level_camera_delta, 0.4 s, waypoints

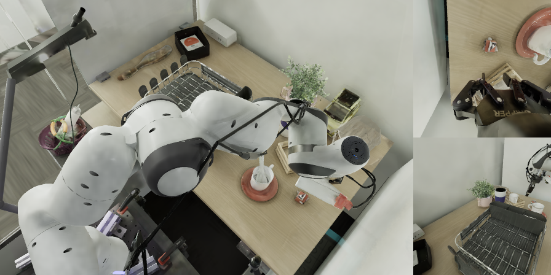R 371 869 388, 9 96 25, -86 -5 50, 56. Camera 1168, 0 85 53, 100 0 0

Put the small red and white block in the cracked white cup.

R466515438495523498499
